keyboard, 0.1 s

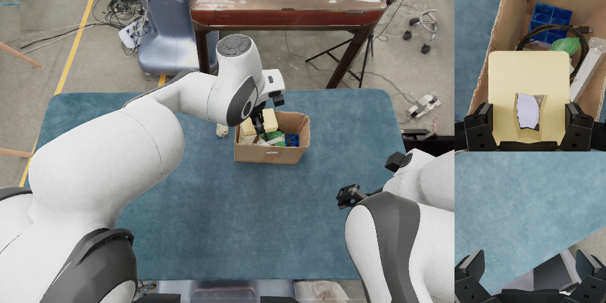R 292 559 80, 0 100 0, 84 0 -55, 85. L 94 680 390, 25 97 3, 17 -1 -99, 58. Camera 863, -1 92 39, 100 1 0

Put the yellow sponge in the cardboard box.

L> f5 s1 x40
